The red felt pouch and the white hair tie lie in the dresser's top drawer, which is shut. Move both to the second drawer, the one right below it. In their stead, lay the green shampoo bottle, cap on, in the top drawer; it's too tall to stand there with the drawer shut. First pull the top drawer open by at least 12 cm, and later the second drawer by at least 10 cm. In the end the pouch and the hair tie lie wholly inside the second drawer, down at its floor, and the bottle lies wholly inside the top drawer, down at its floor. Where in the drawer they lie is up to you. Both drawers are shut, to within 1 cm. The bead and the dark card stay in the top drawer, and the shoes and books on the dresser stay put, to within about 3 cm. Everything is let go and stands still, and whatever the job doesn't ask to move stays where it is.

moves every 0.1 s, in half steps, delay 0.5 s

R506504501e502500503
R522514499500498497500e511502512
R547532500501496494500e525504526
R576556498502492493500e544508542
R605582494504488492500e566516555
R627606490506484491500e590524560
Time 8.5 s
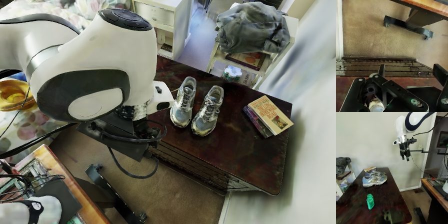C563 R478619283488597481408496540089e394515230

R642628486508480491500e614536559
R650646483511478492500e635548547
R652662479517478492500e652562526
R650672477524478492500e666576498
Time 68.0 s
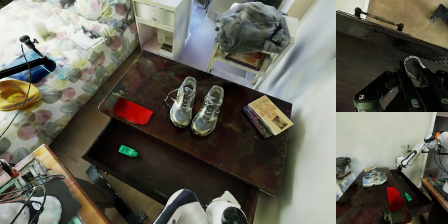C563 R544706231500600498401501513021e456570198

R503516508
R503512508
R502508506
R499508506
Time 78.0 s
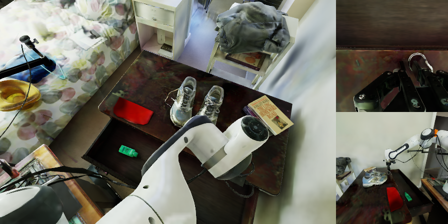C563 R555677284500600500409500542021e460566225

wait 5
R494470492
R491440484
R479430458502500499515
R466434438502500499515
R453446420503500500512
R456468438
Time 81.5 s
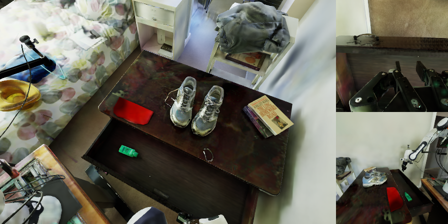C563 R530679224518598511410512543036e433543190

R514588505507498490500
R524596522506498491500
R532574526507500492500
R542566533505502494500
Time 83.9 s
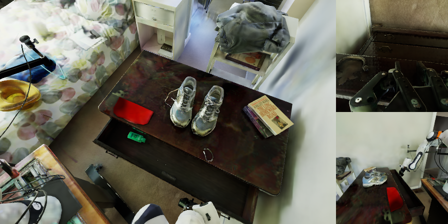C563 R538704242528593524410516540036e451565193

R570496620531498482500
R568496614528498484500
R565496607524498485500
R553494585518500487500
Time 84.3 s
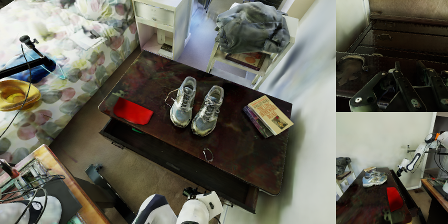C563 R544705254530590531410516541036e454571194

R550494577514500489500
R547494570511502492500
R545494566511502492500
R540494557510502493500
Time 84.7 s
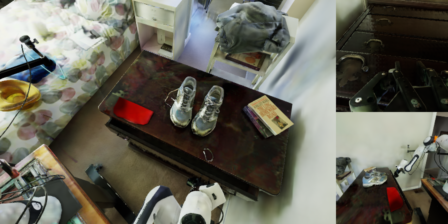C563 R549705265533586539410516541036e457578195

R540494553510502493500
R537494550510502493500
R537494550510502493500
R537494550508502494500
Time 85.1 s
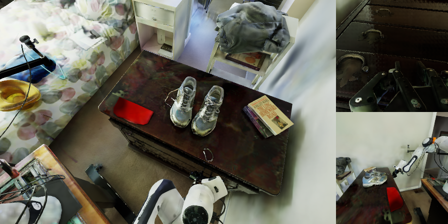C563 R552705271534585541410516541036e459581198

R537494552508504494500
R537494550508504494500
R534494545508504494500
R532494539508504494500
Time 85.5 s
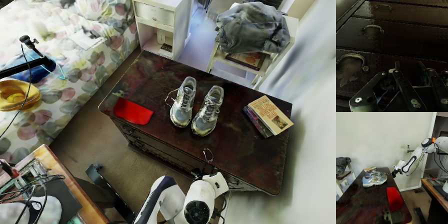C563 R553705274534584541410517540036e460582200

R528494534509504496500
R527494532509504496500
R527494532509504496500
R527494532509504496500
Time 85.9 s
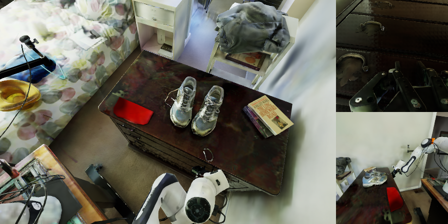C563 R555705276535584542410517540036e460583201

R524494532506502495500
R522494533506502495500
R522494533506502495500
R522494533506502495500
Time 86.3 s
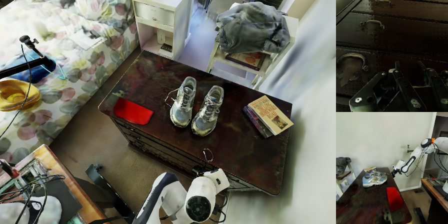C563 R555705277535584542410517541036e461583202

R522494533506502495500
R522494533506502495500
R522494533506502495500
R514500505506502495500
R503508478506502495500
R498512457506502495500
R503534440502502493500
R509554431497502490500
R511558442496500488500
R526570455490500487500
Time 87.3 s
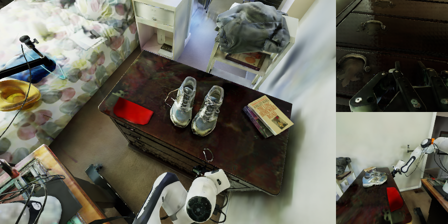C563 R556705276535584542411517541036e460584201

R542578469486500485500
R552578479484500482500
R559582486484500482500
R562584486484502482500
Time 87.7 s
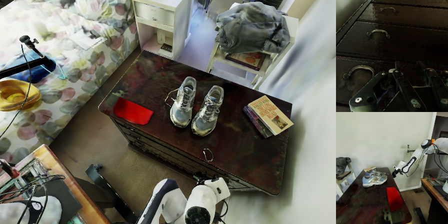C563 R556710267538583540412519543036e460586199

R561582485485504484500
R552576496489504486500
R543566508494504489500
R535556516498504491500
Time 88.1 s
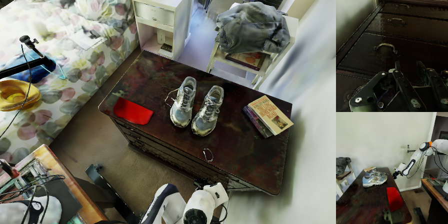C563 R561720262542584534413528541036e463593205

R530548513500504493500
R523544508498504494500
R518540501
R513532498
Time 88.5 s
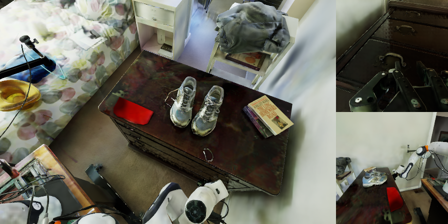C563 R567730262547584528414535538036e465602214

R512526499
R510522500
R510522503
R509522506
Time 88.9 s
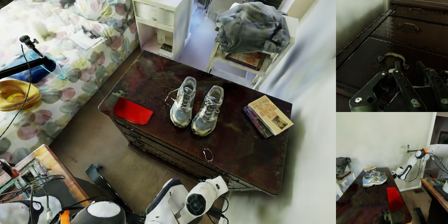C563 R571734266549583528416537539036e465609218

R505522504
R503520500
R499520496
R499518496
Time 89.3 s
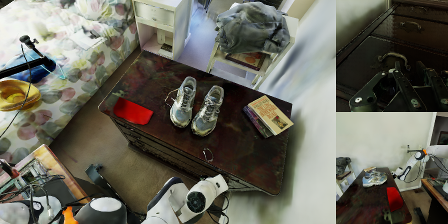C563 R572735267550582527416538539036e464612220

R498518497
R498516497
R498510497
R500506497
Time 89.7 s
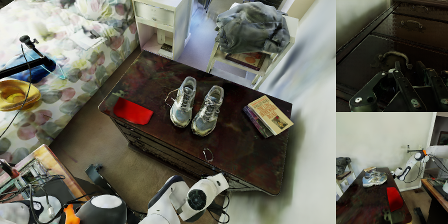C563 R573735268550582527416538539036e464613221

hold
hold
hold
hold
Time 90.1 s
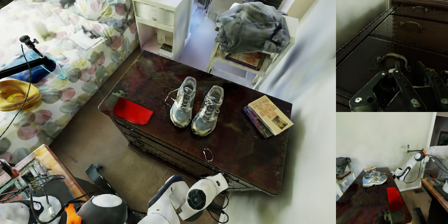C563 R573737268550582527416538540036e464614221

R497498500500498500464
R497500500500500500464
R497500500501500502467
R497500500501500502476
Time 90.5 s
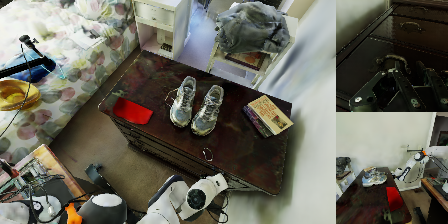C563 R573738267550582526417538540036e464615221

R499498498500500500485
R495494496500500500488
R495494496500500500488
R495494496500500500488
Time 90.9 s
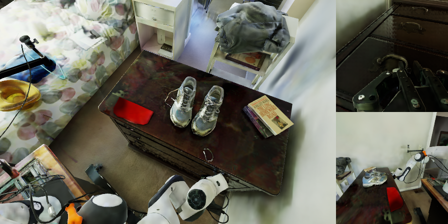C563 R573738268550583526416538539015e464615221

R495494496
R495494496
R495494496
R495494496
R485494476
R475494456
R466494438
R460494423
R455494414498502504490
R453494408495502506490
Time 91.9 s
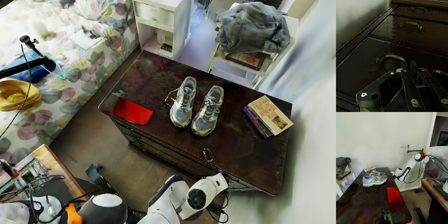C563 R573738268550583526416538539012e464615221

R453494408494502505490
R453494408492502506490
R453494408494502505490
R453494408495504506490
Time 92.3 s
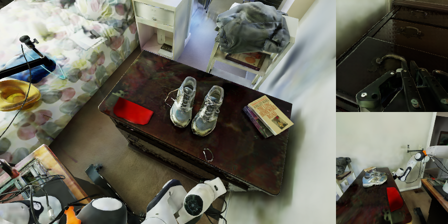C563 R570738261551582527417539540012e464612218

R455494409495504506490
R455494409495504506490
R455494409495504506490
R455494409495502506490
